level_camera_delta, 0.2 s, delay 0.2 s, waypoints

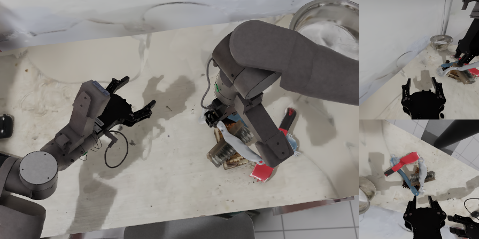R 71 703 234, -3 100 4, -86 0 -51, 41. L -110 699 285, 60 37 71, 74 9 -67, 70. Camera 850, -3 95 31, 100 3 0

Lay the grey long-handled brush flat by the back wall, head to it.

R500530500500500500498 L500501500500500500500
